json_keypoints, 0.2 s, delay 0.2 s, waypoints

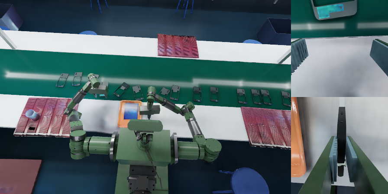R 316 -28 53, 0 0 -100, 12 -99 0, 11. L 469 394 61, 0 -3 -100, -3 -100 3, 86. Camera -193 2 1247, 50 1 -87, 5 -100 2
{"right": {"points": [316.8, -27.5, 173.2, 314.5, -12.7, 53.2, 318.3, -43.4, 53.3]}, "left": {"points": [469.5, 397.0, 180.7, 468.0, 340.6, 62.3, 470.8, 446.5, 59.3]}}

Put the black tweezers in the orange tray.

{"right": {"points": [311.8, 8.5, 172.8, 312.6, 21.7, 52.8, 308.5, -3.7, 52.8]}, "left": {"points": [469.6, 396.8, 181.5, 468.3, 340.4, 63.1, 471.2, 446.3, 60.1]}}
